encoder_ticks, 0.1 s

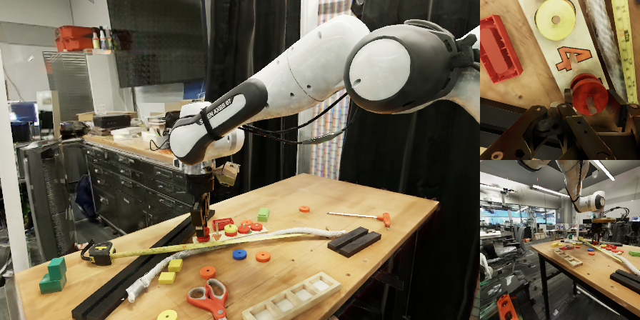R joints 2 40 2 -79 -1 120 -38, 732 50 45, 1 0 -100, -68 74 -1, 36. Camera 122 471 407, 71 -67 -22, -69 -72 -3
2074,2506,2073,1147,2037,3415,1616,36

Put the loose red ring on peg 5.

2074,2502,2073,1139,2037,3417,1618,0
